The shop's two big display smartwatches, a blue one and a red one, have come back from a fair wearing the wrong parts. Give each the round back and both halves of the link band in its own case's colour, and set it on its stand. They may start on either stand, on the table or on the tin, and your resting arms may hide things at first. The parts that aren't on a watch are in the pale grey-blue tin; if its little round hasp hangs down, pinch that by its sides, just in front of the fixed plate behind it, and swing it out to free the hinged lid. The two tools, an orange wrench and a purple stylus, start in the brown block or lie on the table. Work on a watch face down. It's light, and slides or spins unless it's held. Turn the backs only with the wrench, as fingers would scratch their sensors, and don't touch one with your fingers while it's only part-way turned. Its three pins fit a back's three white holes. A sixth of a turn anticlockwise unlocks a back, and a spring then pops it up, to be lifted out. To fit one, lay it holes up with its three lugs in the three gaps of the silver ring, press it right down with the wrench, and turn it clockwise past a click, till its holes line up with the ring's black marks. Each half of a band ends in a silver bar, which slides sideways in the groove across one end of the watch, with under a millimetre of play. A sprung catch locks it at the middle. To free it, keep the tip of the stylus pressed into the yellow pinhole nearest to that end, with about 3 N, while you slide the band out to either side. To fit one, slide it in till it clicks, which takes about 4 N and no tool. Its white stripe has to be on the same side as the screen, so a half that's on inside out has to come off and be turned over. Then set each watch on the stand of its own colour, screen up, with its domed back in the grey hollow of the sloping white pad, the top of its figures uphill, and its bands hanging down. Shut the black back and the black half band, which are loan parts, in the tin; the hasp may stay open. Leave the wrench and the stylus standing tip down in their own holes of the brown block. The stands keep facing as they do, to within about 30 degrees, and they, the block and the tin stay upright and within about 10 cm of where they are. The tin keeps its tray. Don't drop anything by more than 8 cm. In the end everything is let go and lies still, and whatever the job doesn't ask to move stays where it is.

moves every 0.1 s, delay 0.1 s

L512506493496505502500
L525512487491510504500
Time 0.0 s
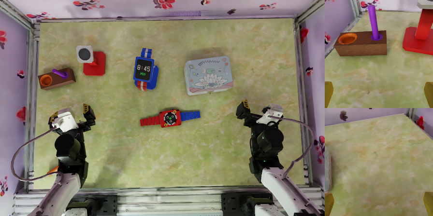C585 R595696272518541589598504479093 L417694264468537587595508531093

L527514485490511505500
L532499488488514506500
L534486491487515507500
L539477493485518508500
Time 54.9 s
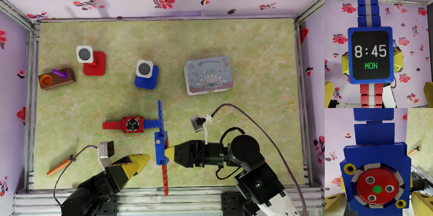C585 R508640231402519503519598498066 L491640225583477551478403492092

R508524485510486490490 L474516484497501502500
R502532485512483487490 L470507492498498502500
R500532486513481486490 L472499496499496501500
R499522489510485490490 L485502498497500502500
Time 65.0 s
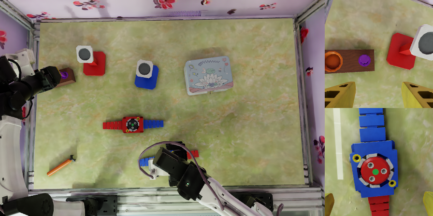C585 R513701215481598503489494599093 L407674292502583555595481525046

L490527513491498512500
L494526505491498508500
L496527503491498505500
L499527502491499504500
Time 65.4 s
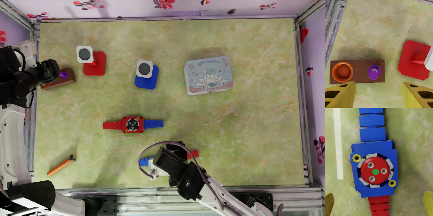C585 R513701215481598503489494599093 L403676297492585552596493527046

L502528503492499503500
L503529502491499502500
L504529501491499502500
L503529502492499502500
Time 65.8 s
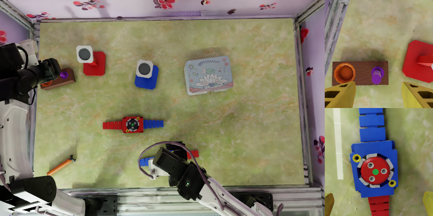C585 R513701215481598503489494599093 L402678299489586550596496527046

L503528501492499502500
L503525500493499501500
L503522499493499501500
L503521498494499500500
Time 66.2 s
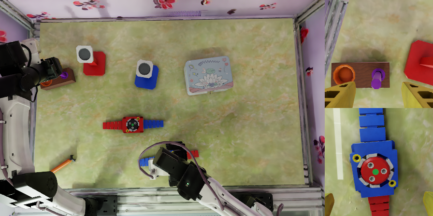C585 R513701215481598503489494599093 L402680300488587548596498528046

L504520498494500500500
L504521498494500500500
L503519498495500500500
L502512498496499500500
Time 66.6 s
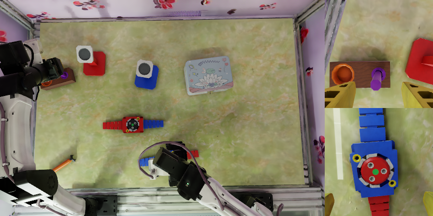C585 R513701215481598503489494599093 L403683300488588545596499528046

L500505498
L500501498
hold
hold
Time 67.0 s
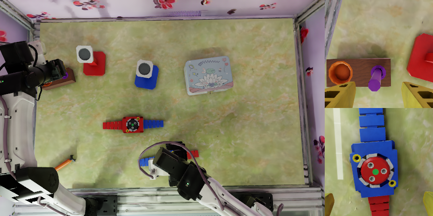C585 R513701215481598503489494599093 L403686299487589543596500528046

hold
L496504500
L491509500499498500500
L491515499
L493519498498499499500
L494516498
L494517499
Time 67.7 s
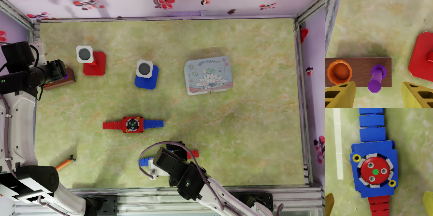C585 R513701215481598503489494599093 L403687299487590541596501528046

L494518500498499499500
L494518501
L495517502
L497513503500500499500
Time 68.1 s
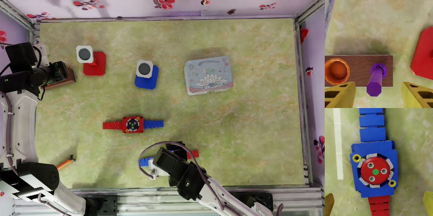C585 R513701215481598503489494599093 L403691298488591539596501528046

L498512503
L499512503500500500500
L499511503
L498509503
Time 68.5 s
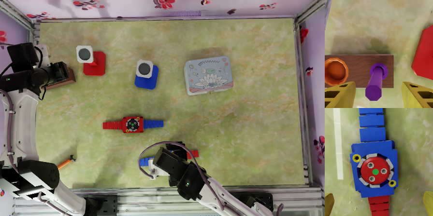C585 R513701215481598503489494599093 L403693298488592538596501528046

L496507503
L496506503
L497505503
L499505501
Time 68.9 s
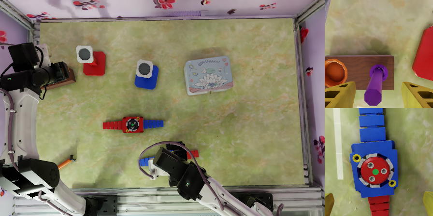C585 R513701215481598503489494599093 L403694299488592538596501528046

L499504500
L500503500
L499500500
L499500500500500500460
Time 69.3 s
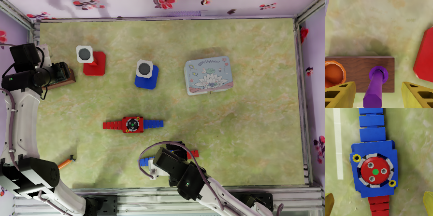C585 R513701215481598503489494599093 L403695299488592538596501528046

L500500499500500500460
L500500499500500500476
L500500499500500499488
L500500499500500499488
